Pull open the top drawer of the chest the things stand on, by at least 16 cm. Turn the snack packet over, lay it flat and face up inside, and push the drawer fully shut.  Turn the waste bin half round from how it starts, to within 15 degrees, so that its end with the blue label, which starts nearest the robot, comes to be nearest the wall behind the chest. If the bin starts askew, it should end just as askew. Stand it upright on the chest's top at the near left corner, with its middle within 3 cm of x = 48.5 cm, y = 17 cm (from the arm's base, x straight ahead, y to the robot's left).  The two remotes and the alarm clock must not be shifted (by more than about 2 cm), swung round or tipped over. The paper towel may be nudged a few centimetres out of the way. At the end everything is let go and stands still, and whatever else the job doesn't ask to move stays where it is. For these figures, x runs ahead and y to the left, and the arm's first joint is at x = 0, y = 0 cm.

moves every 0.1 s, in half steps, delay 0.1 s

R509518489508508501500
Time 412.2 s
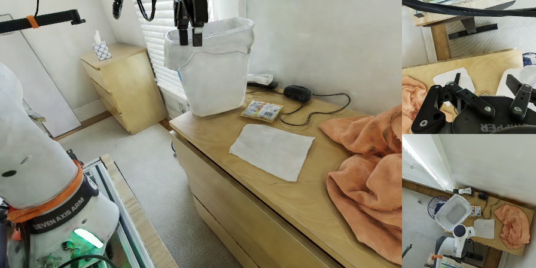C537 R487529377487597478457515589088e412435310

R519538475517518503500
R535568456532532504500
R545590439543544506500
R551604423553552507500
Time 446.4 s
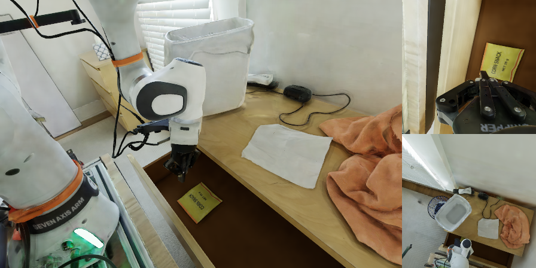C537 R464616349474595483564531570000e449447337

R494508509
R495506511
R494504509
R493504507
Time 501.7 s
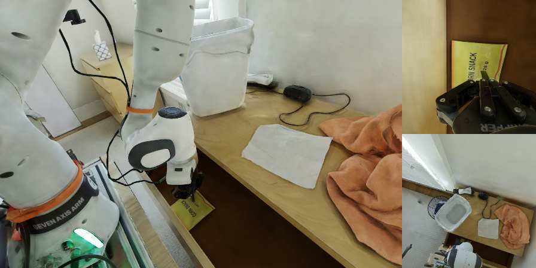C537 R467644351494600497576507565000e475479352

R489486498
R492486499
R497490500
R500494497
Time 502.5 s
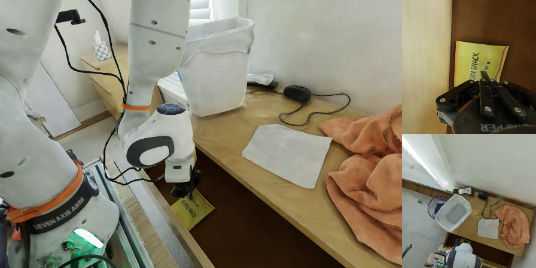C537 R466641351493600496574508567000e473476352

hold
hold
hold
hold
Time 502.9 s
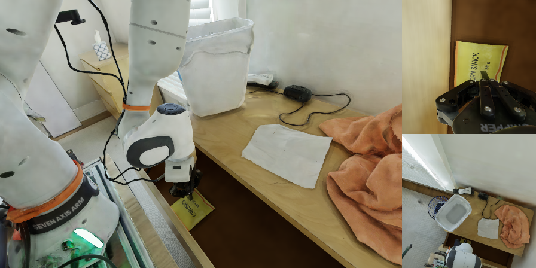C537 R466642351492600496574508566000e473476352

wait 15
R500506500498504501500
R499514498497508502500
R500526497493512505500
R499536496492516506500
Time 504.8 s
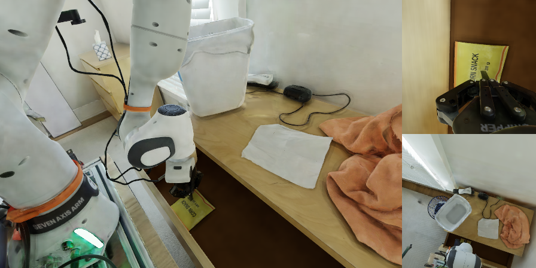C537 R466643351492600496575509565000e474477352

R501542494490516507500
R501544494490514507500
R501542494492510506500
R502538496495508503500
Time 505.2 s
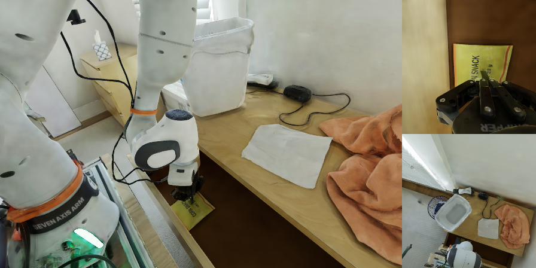C537 R466649351488599493579514560000e476481354

R499532496497506502500
R499528496
R500522497
R500520497
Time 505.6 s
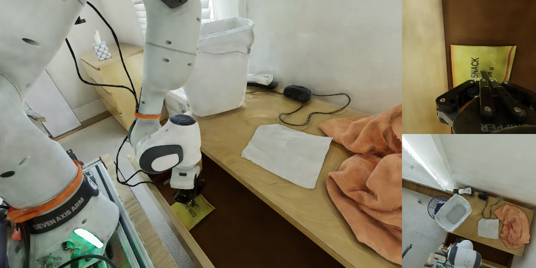C537 R466652351487599492579515559000e477485355

R499518496
R499516496
R504514499499502498500
R508514501500500497500
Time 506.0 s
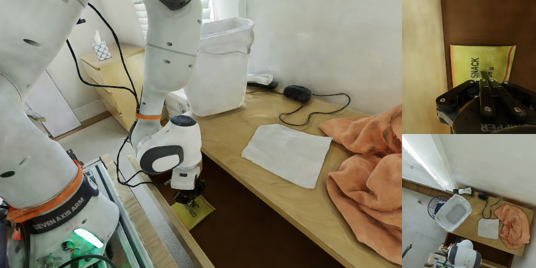C537 R466652351487599492579515559000e477486355

R515514507504500492500
R524514513506498488500
R530514518510496486500
R532514522511494485500
R530514523511492485500
R528514522511492488500
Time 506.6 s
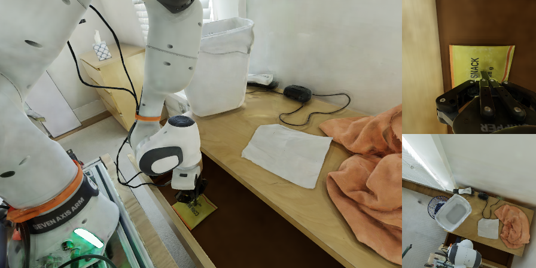C537 R469653352492600495579509560000e477487355

R523514518509494491500
R517514515507496493500
R516510513505496494500
R512506511507496495500
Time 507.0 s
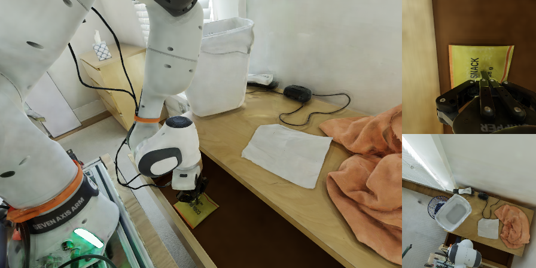C537 R470653353494600497579506562000e478488355

R512502511505498497500
R511498509505498497500
R509494509505498497500
R507492507505498497500
R507492507505498497514
R507494507505498497509
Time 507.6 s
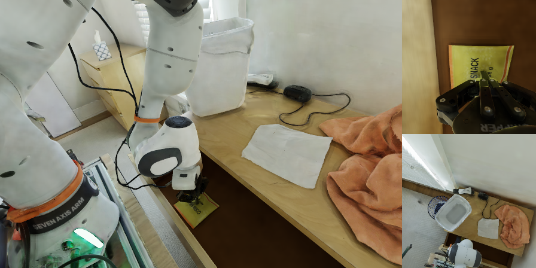C537 R470653353495600497578506562003e478488355

R506496505505500497530
R503498505505500497521
R502502503503502498540
R500504503503502498535
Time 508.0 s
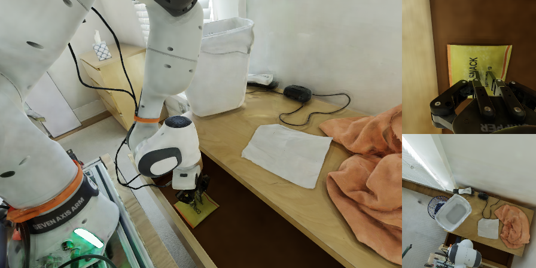C537 R471652353496600497578505562031e478488355

R498506501503504498540
R500508503505504497540
R501506502505506497538
R502506503505506497529
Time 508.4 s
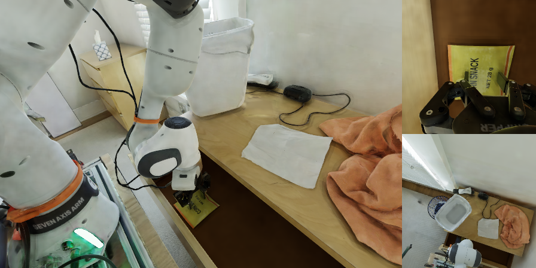C537 R470653353496600497579505562069e478489355

R501502504505506497520
R502500506505504497510
R503498508503504498500
R503498508
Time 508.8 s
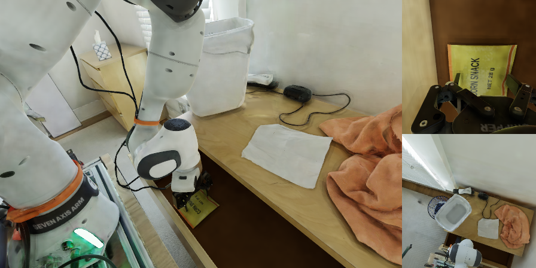C537 R470654353496600498579504561089e479490355

R502498506
hold
hold
hold
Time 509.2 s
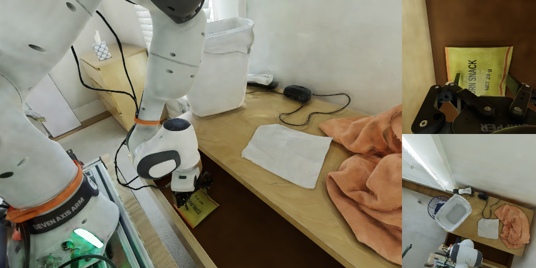C537 R470654354497600499580503560089e479490354

hold
hold
hold
hold
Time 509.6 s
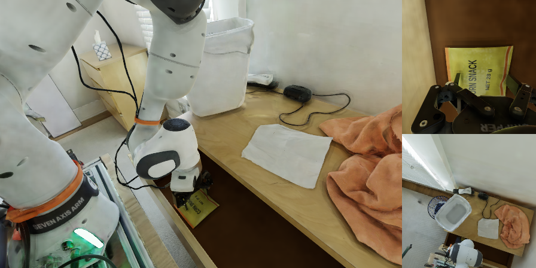C537 R470654354497600499581503559089e479490354

R499500496500500500500
R499502496500504500500
R498504494500508500500
R495504493500512500500
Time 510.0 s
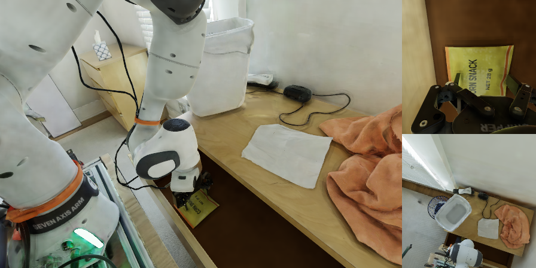C537 R470654353497600499581503559089e480490354

R495504493500514500500
R495504493501514502500
R496506498501512502500
R497506500501508502500
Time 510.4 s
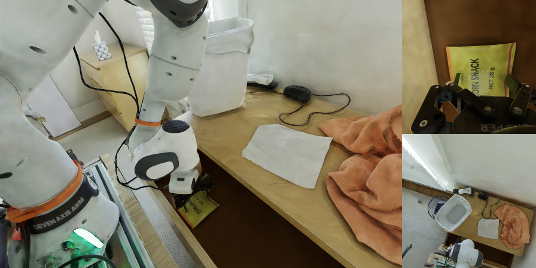C537 R470654352497600499583503555089e480492354

R498510501502506499500
R500512503502506499500
R499516506
R501518504
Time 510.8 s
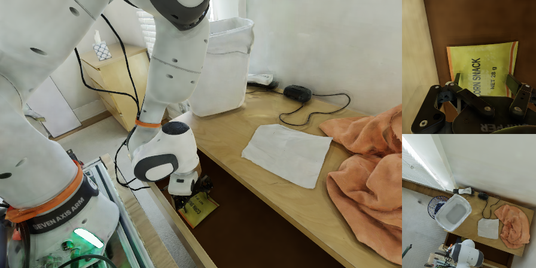C537 R470655352497600499584503555089e481493353

R501516504
R500516503
R500514503
R500512503
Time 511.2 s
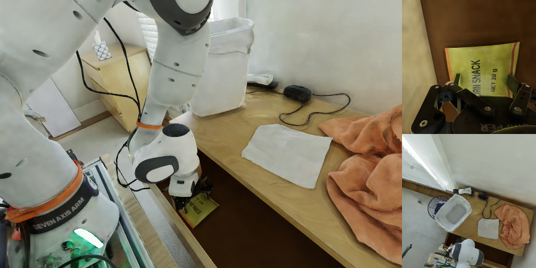C537 R470657352497600499584503554089e482494353

R500510503
R500510503
R501508502
R501506502
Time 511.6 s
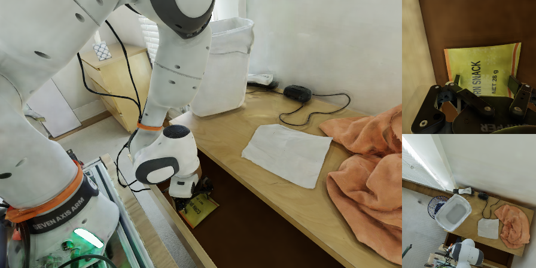C537 R470658352497600499584503554089e482496354

R501504502e496504508
Re494502509
R501502502502502499489
R500502500502500499489
